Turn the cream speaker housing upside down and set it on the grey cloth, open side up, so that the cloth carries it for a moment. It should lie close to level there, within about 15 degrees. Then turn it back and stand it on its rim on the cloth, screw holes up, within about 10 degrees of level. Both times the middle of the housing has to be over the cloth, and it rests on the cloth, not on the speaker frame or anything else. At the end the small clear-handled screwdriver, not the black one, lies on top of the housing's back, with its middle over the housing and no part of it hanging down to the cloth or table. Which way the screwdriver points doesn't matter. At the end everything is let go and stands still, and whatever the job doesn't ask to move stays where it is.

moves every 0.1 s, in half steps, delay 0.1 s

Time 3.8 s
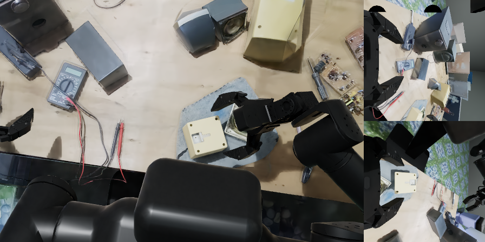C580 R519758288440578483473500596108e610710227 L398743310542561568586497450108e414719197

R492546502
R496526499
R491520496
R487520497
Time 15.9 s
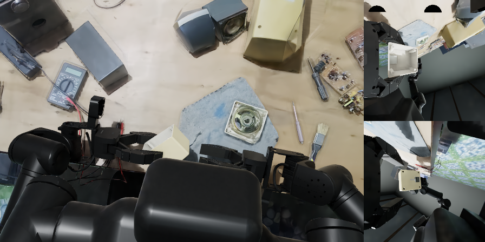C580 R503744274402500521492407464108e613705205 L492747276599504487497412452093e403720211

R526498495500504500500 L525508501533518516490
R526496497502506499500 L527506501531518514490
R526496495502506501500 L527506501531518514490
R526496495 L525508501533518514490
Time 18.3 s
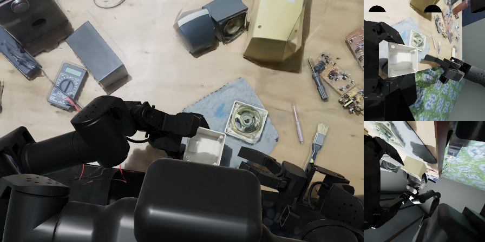C580 R527740273407498538486409461108e623685198 L514761277562577483475498403093e399719258

L503508503
L501508504
L501508502
L501510502
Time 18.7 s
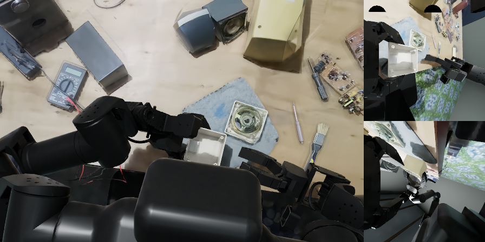C580 R527740273407498538486409461108e623685198 L514762278562577483475499403093e399719258

R502500499 L500510500502500501490
L500510500
L500508500
L501508502
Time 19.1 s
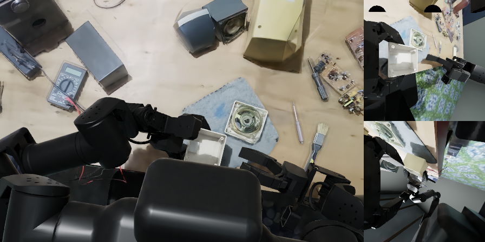C580 R527740273407498538487409461108e623685198 L514764278561577484475499403093e399719257

L501510502
L500510500
L500510500
L500508500
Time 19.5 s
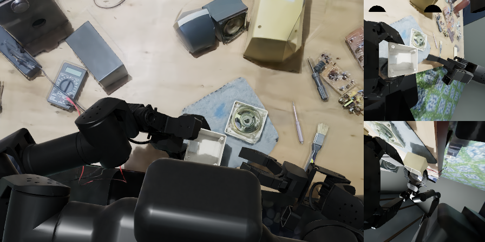C580 R527740273407498538486409461108e623685198 L514765278561577484475499403093e399719257

L501504502
hold
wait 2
L501504502
L501508502
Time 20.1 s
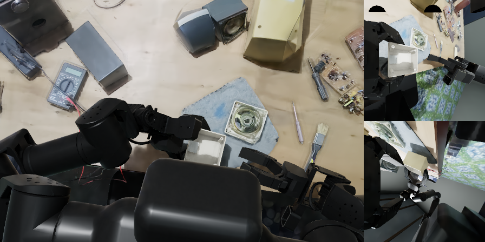C580 R527740273407498538486409461108e623685198 L514766278561577484475499403093e399719257

L500508500
L499508498
L500506500
L500506500
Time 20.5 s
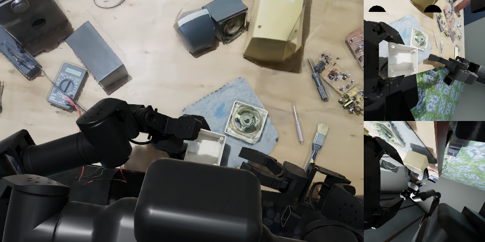C580 R527740273407498538486409461108e623685198 L514767278561577484475499403093e399720256

L500508500
L500508500
L500508500
L499506498
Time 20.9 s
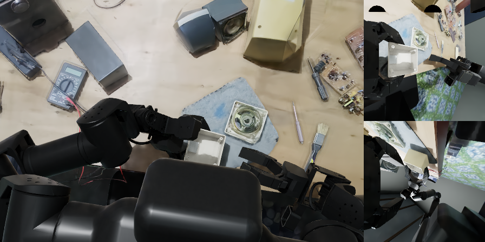C580 R527740273407498538486409461108e623685198 L514769278561577484475499403093e399720256

L501506498
L502508499
L500508500
L500508500
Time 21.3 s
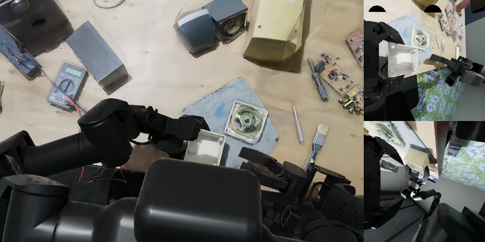C580 R527740273407498538486409461108e623685198 L514770278561578484475499403093e399720256

L499506498
L500506500
L500510500
L500500500
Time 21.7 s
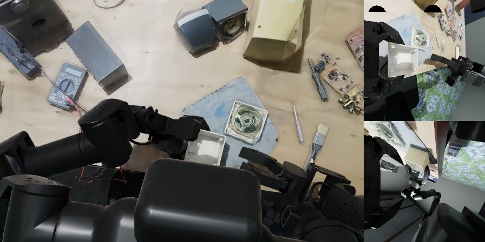C580 R527740273407498538486409461108e623685198 L514771278562577484475500403093e399720255

L500500500
hold
hold
L500500500500500500515
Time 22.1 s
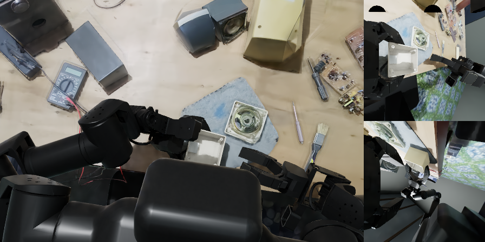C580 R527740273407498538486409461108e623685198 L515771278561577484475500403093e399720255

L500500500500500500515
L500502500500500500513
L500500500500500500507
hold
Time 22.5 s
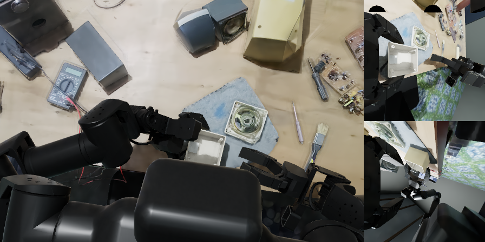C580 R527740273407498538486409461108e623685198 L514771278561577484475499403107e399720255

hold
hold
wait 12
L500500500500500500460
L500500500500500500460
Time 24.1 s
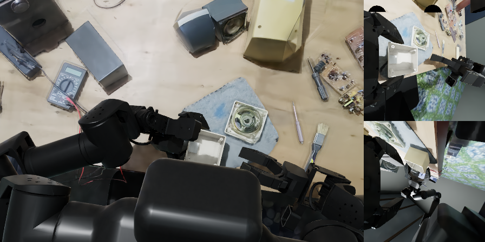C580 R527740273407498538486409461108e623685198 L514771278561577484475500403103e399720255

L500500500500500500462
L500502500500500500473
L500502500500500500473
L500502500500500500473
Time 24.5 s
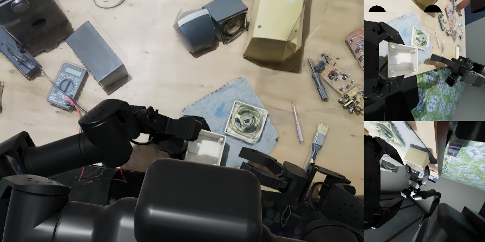C580 R527740273407498538486409461108e623685198 L515771278561577484475500403093e399720256

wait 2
L500488500
L500476500
L501468502
L501466504499500498490
L501472502
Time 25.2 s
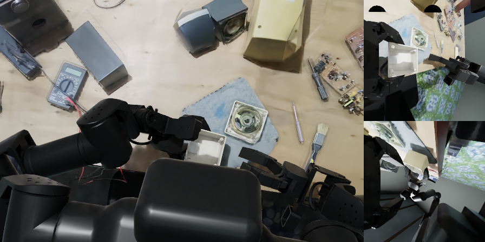C580 R527740273407498538486409461108e623685198 L514766278561577483475499403093e399720256

L501472504495498495490
R498500501 L501468502490496494490
L499472504490494494490
R499500502 L501474502481492491490
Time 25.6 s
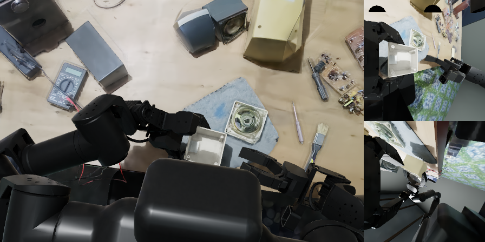C580 R527740273407498538486409461108e623685198 L514761278564575481477495403093e399720256

R497500503 L498478501472488489490
R494500502 L498482507470486487490
R494500502 L498482507470486487490
R494500502 L498484507470486487490
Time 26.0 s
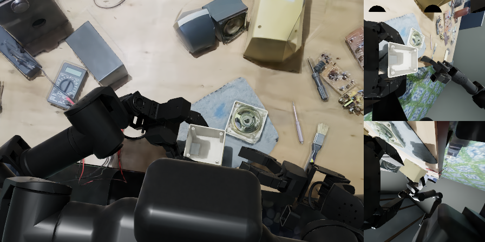C580 R527741273407498538486409461108e623686198 L515756278572563471483475405093e401722250

R494500502 L497484505467486486490
R494500502 L495484505467486486490
R494500502 L495482505468486488490
R494500502500502500500 L497482505468486488490
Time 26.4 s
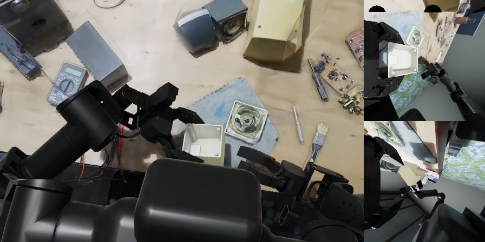C580 R526741274407498538486409461108e622686198 L514752278581547465488454412093e404725244

R494498502 L497484505469486486490
R494498502 L497484503467486486490
R494498502 L497484503468486488490
R496500501 L497490505481492493490
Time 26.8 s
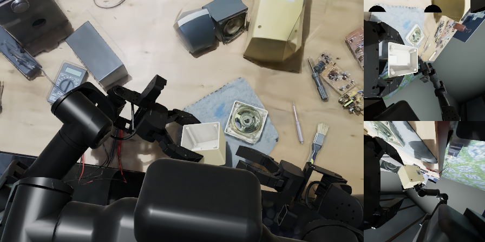C580 R525741274408498539486409461108e622687197 L514749278587532464491438422093e407727239

R496500501 L497492503484492494490
R496500501 L498486501479492491490
L496490501479492491490
R496500501 L497490503481492493490
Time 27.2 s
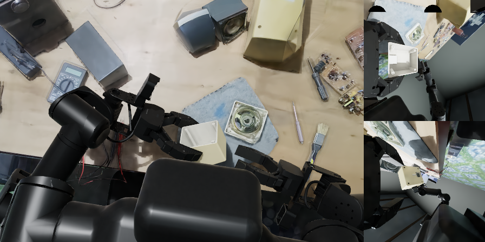C580 R525740274408497539486409461108e622687197 L514747278591522465491428431093e410729235

R496500501 L499490502481492493490
R496500501 L499490502483492492490
L498492501486494493490
R496500501 L498492501486494493490
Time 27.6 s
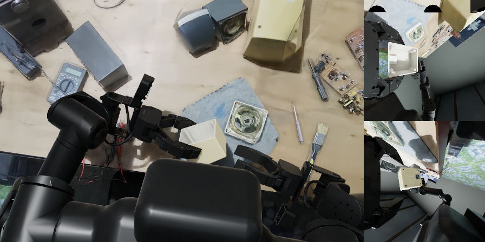C580 R524741274408498539486409461108e622688197 L514745279594513468491421439093e413730231

L499490502484494494490
L498490501484494494490
R496500501 L497490503486494493490
L498494501488496495490
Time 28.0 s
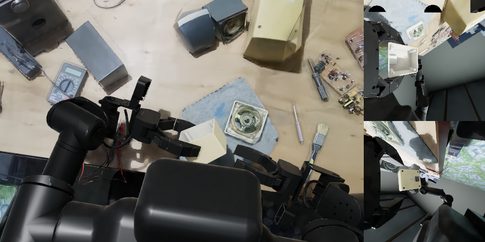C580 R524741275408498539486409461108e622688197 L514743279595506471489415448093e415731228

L498494501488496495490
R498498501 L498492501486494495490e498498494
L499492502486494493490e496498493
R498500501 L494496502486496495490
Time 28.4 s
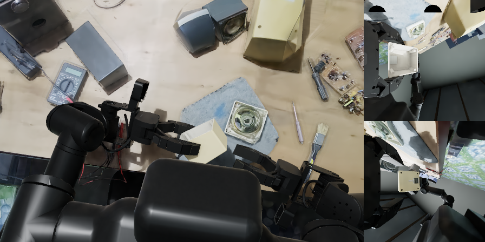C580 R524741275408498539486409461108e621688197 L514741279597499474487411455093e417731226

R499500502 L496494501488496495490
L499496502493496498490
hold
Le491498505
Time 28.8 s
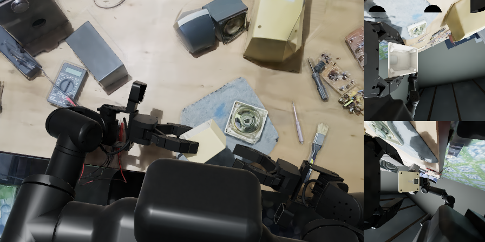C580 R523741275408498539486409461108e621688197 L513741279597496477487409461093e417731225

Le489498505
hold
hold
hold
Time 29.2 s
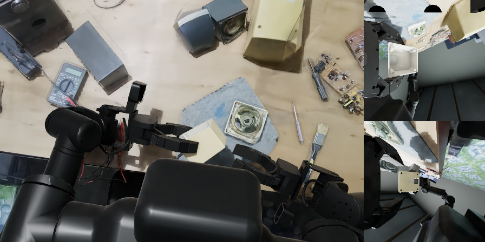C580 R523741275408498539486409461108e621688197 L513740279597496477487409461093e417731225

hold
hold
hold
hold
hold
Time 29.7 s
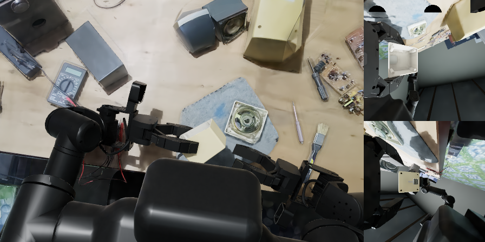C580 R523741275408498539486409461108e621690198 L513740279597496477487409461093e416730225

R478498512
R460496521499498502500
R467492517
R475494515
R475498513
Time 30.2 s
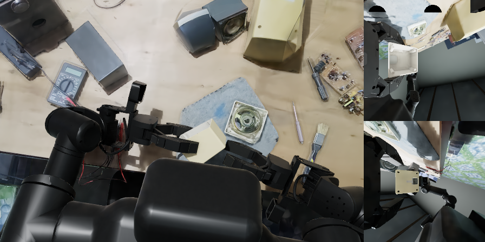C580 R517740278408497538487408462108e618694198 L513740279597496477487409461093e416730225

R474496511
R478496510
R487498506
R489498505
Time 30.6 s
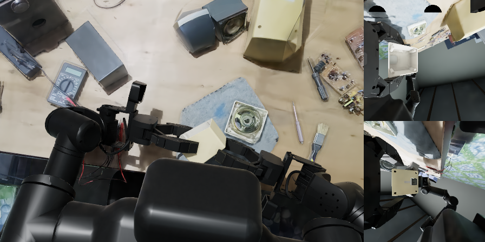C580 R513740280408497538487408462108e616698199 L513740279597496477487409461093e416730225

R488500503
R488498503
R488498503
R487498506
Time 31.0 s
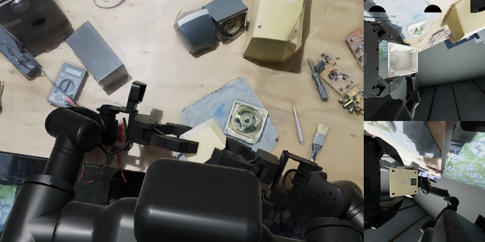C580 R511740281408497538487408462108e615700199 L513740279597496477487409461093e416730225

R489498505
R494498502500500500460
R498498501500500500460
R499498498500500500462
